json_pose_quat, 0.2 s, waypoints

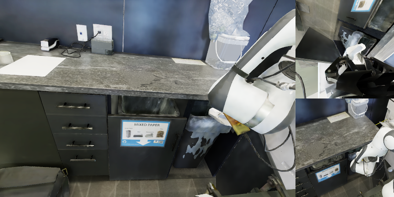R 458 -58 -19, 50 -24 -83, 85 32 42, 44. Camera 11 394 344, 83 -14 -54, -9 -99 12
{"arm": {"position": [0.458, -0.058, -0.019], "rotation": [0.285, 0.579, 0.762, 0.061], "gripper": 0.044}}

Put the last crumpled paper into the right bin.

{"arm": {"position": [0.476, -0.087, -0.049], "rotation": [0.291, 0.571, 0.766, 0.053], "gripper": 0.004}}
